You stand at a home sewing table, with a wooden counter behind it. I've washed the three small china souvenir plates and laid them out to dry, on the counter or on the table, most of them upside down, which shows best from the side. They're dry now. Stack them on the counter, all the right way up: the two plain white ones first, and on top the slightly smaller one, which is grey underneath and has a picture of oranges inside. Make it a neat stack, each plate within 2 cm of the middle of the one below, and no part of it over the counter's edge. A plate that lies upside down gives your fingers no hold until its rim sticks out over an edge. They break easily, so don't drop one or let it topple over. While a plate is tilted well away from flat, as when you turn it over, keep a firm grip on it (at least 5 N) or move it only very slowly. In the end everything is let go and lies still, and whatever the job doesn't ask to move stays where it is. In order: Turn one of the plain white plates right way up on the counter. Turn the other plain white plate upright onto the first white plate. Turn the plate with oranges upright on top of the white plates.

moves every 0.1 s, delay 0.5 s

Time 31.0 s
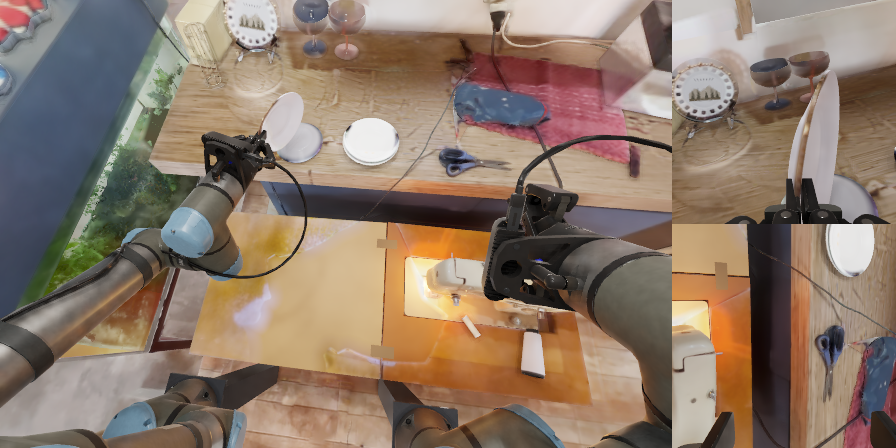C569 R556606285506582557509443581087 L450628356524531592596505473004

L544517498485489465496
L545517498485489466496
L545517499485489466496
L545517498485489466496
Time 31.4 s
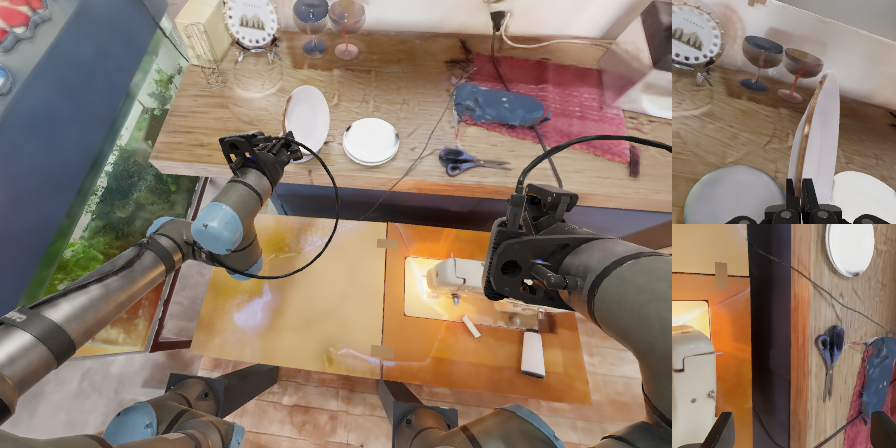C569 R556606285506582557509443581087 L466632355526536590591460489004

L544517499485489465496
L540515498486490469496
L536512499488491472496
L525507499492494481496
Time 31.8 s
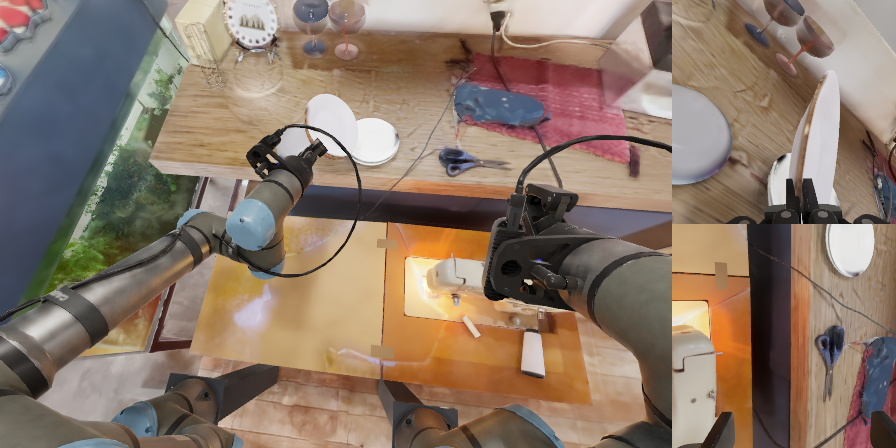C569 R556606285506582557509443581087 L482639354531541586566426512004

L517504500495496487496
L507500500499499495496
L504498500
L500497500
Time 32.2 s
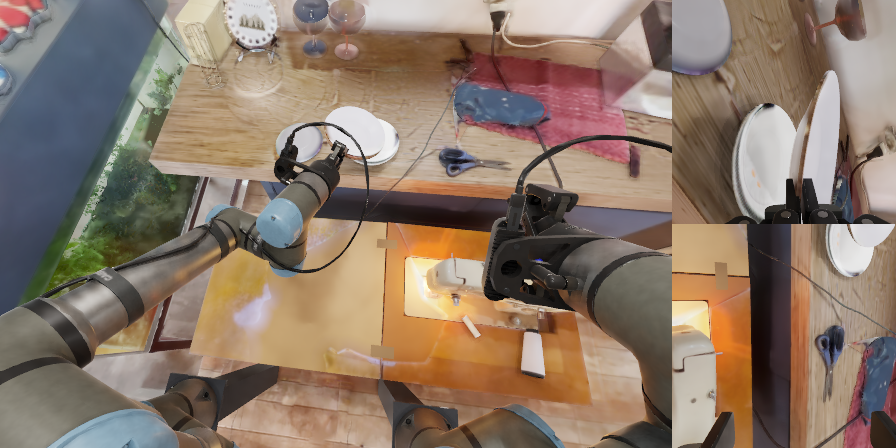C569 R556606285506582557509443581087 L497645353536544582530411534004

L500498500
L500498500
hold
hold
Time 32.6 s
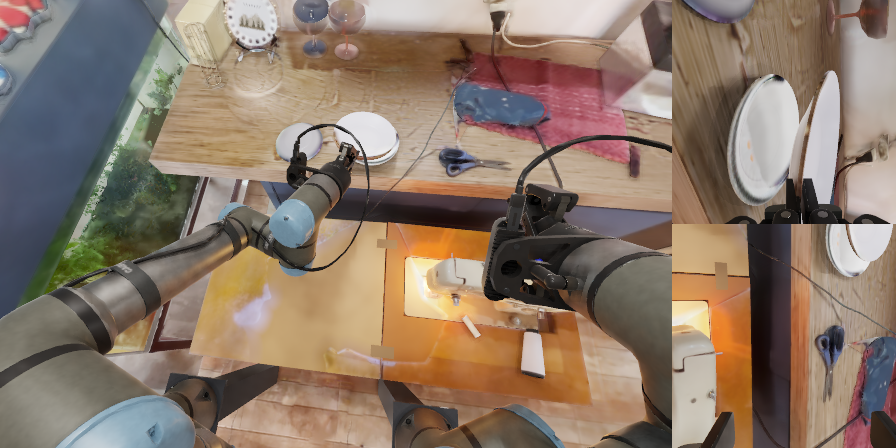C569 R556606285506582557509443581087 L501646353538543582519410539004

hold
hold
L501503503
L502506506
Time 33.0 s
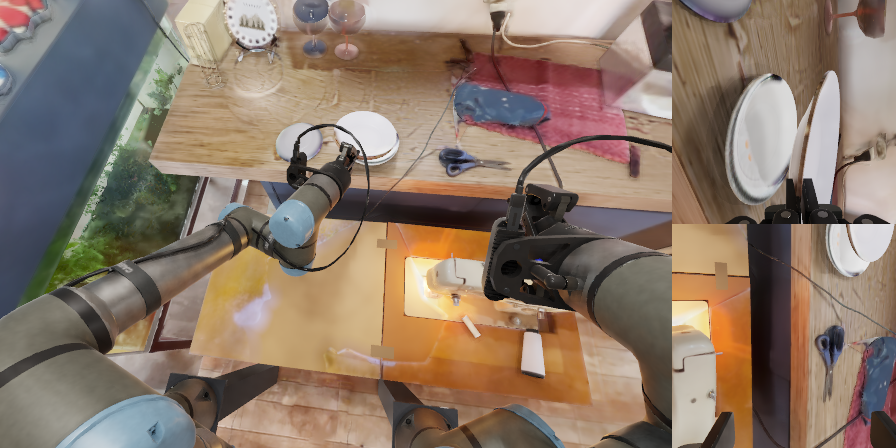C569 R556606285506582557509443581087 L501646353538543582519410539004

L506516514
L508523520
L510529523500499499496
L509528522
L507525517
L506522513
L503516507
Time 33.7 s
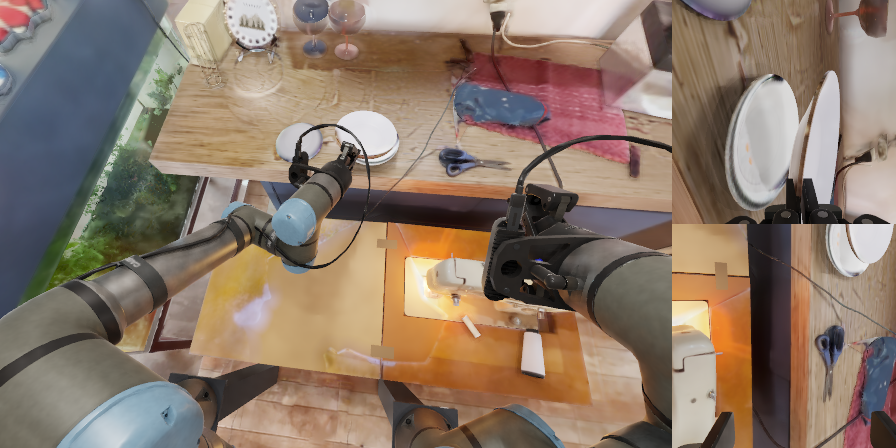C569 R556606285506582557509443581087 L503651357538543582518410538004

L502513504
L501507501
L501504501
hold
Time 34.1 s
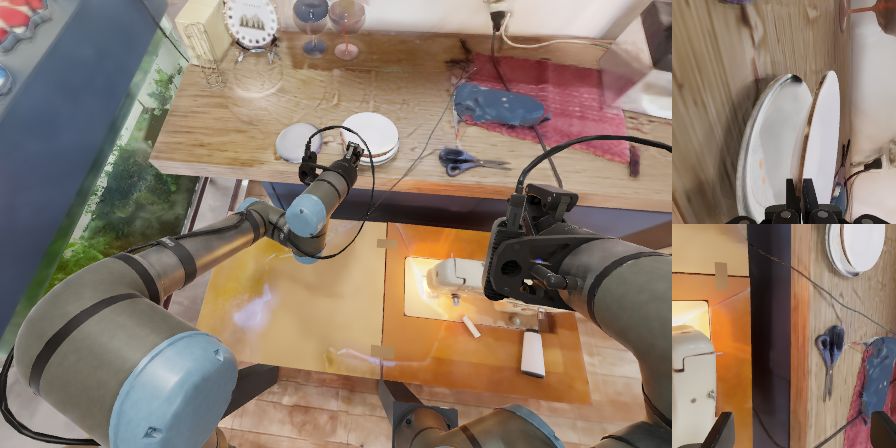C569 R556606285506582557509443581087 L506660364538542582517409539004

hold
hold
hold
L500499500500500500516
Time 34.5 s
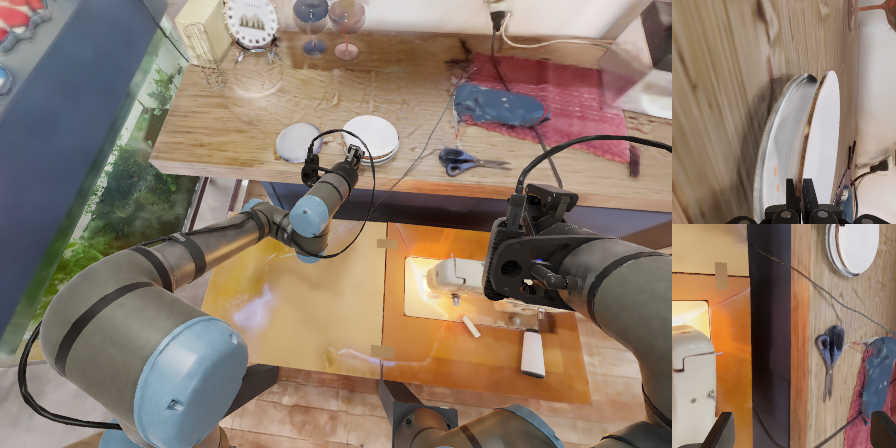C569 R556606285506582557509443581087 L506663365538542582517409538004

L499497499501500500516
L495492490501500500516
L491487481
L488483473
L487483471
L486480468500500500517
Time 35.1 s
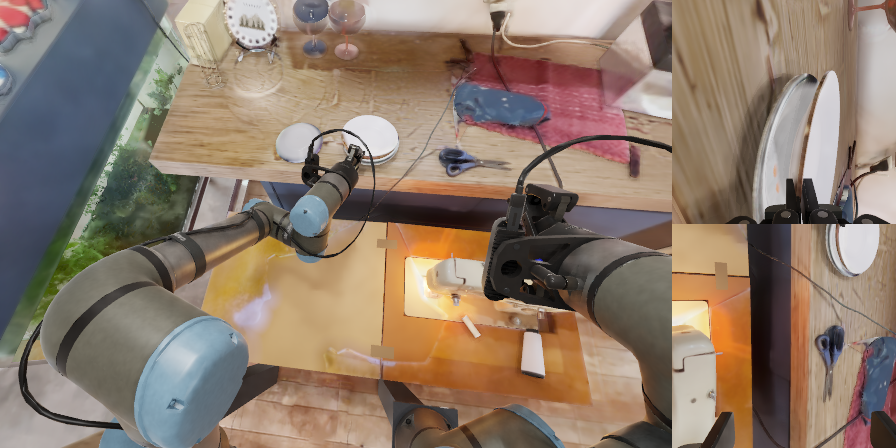C569 R556606285506582557509443581087 L506663365538542582517409538016

L485478466500500500517
L485476466500500500531
L485478467500500500518
L489483476500500500519
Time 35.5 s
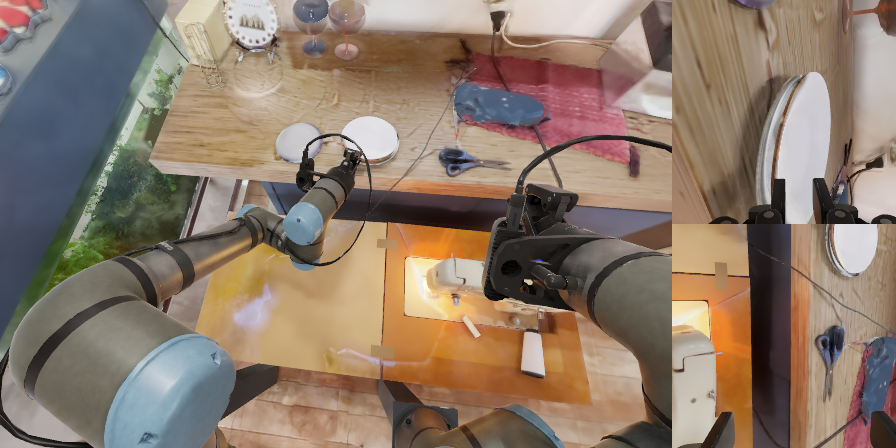C569 R556606285506582557509443581087 L502658357538542583517409538020

L492488483500500500506
L496495493
L498497496
hold
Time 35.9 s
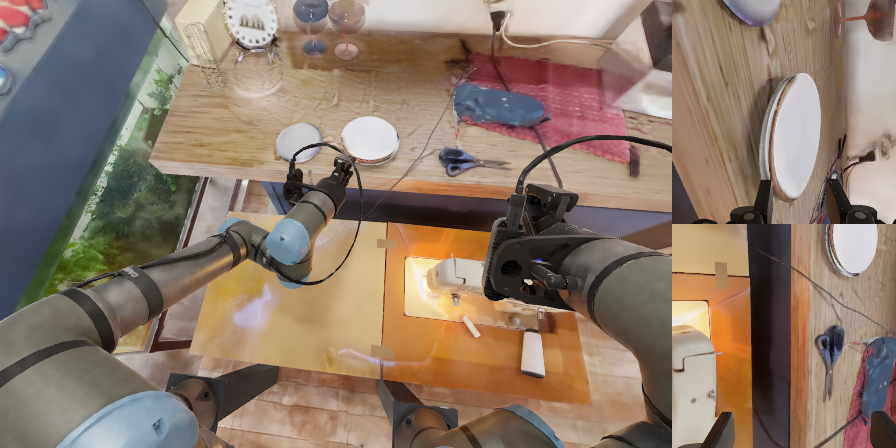C569 R556606285506582557509443581087 L497650345538542583517409538051

hold
L498499501501503503500
L496499502502505507500
L490498505504512516500
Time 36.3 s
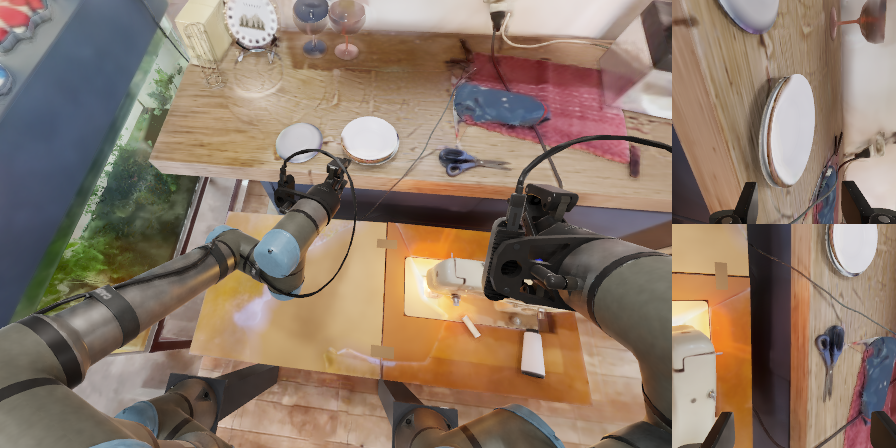C569 R556606285506582557509443581087 L495648341538542583517409538057

L486498507506516523500
L480496510509522531506
L479497511510524534506
L477495513510526537509
L477495513510527537500
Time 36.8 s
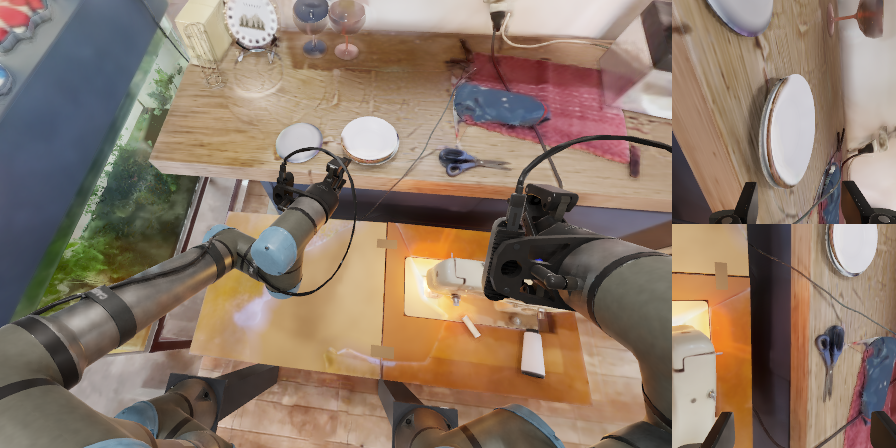C569 R556606285506582557509443581087 L494648342540543581527410535057

L477494513510527537506
L477495513511527537500
L477495513511526537506
L476495513511526537500
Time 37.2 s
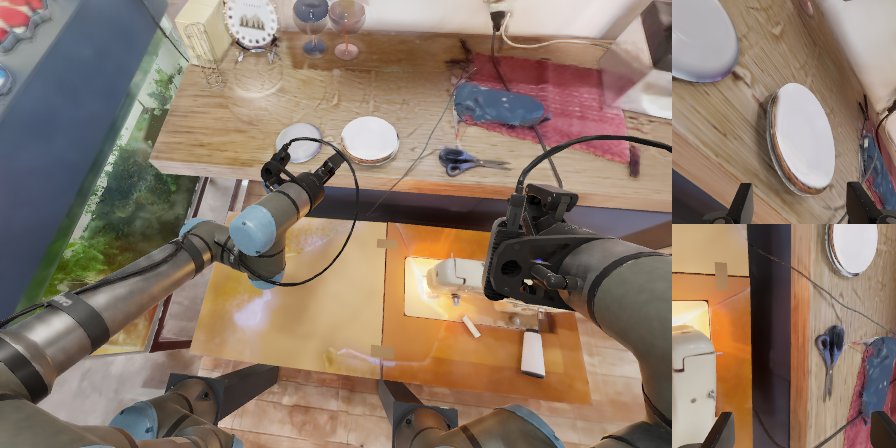C569 R556606285506582557509443581087 L487647346543552574568428511063

L476495513510526537506
L476495513510527537500
L476495513510527537506
L476495513511526537500
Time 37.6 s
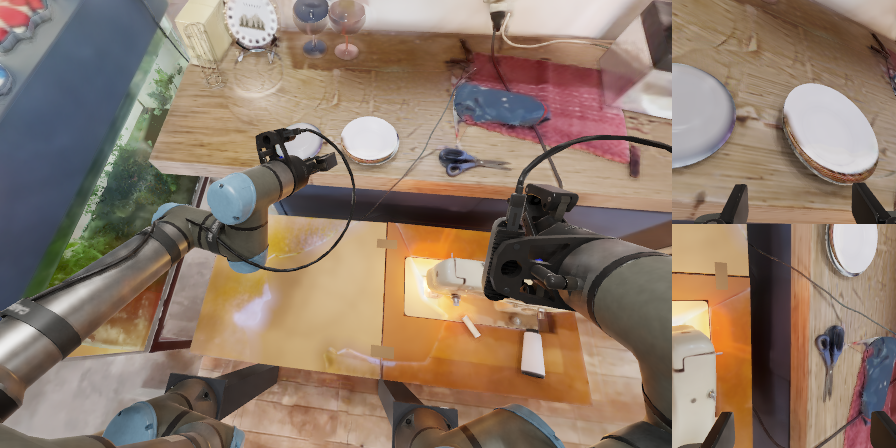C569 R556606285506582557509443581087 L478646350540562567591467476069

L476495514511526537506
L476496514510526537500
L477497514510526537506
L477497513510526538500
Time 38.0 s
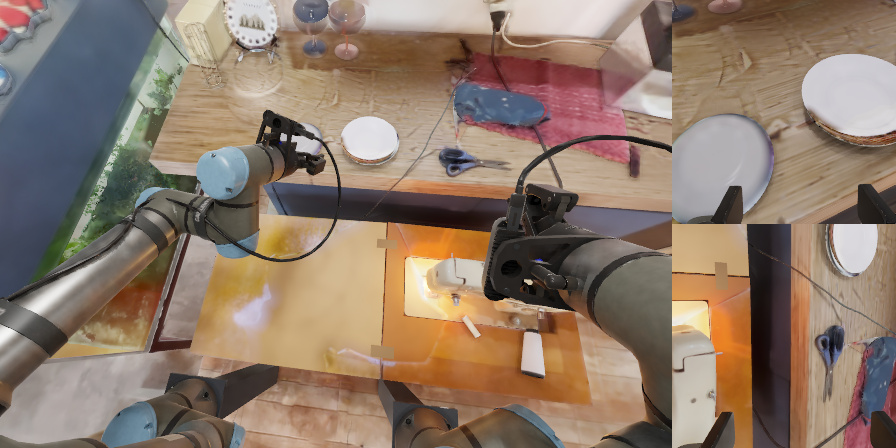C569 R556606285506582557509443581087 L469645355531571564582514444075

L479497512509524534505
L481497511508522531500
L487498508506515521500
L490499506504510515500
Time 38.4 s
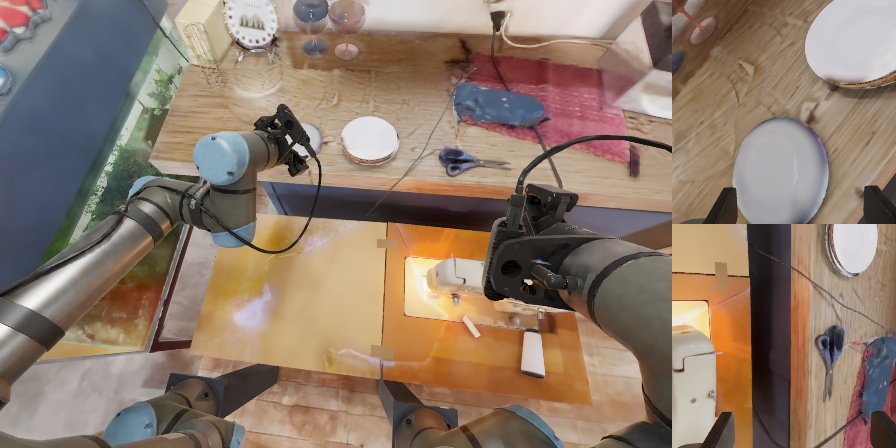C569 R556606285506582557509443581087 L461643360518573565544553428081

L496501502501504506500
L498502501500502502500
hold
hold
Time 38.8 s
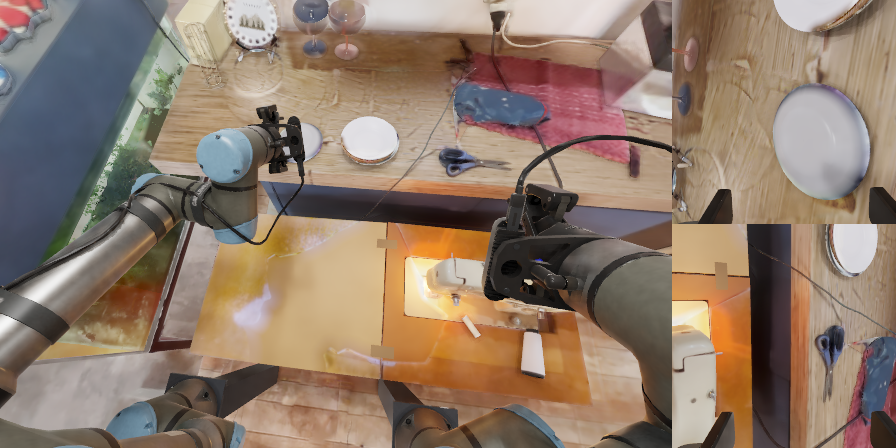C569 R556606285506582557509443581087 L454641364509571570499570429086

hold
hold
L501502506
L502503512
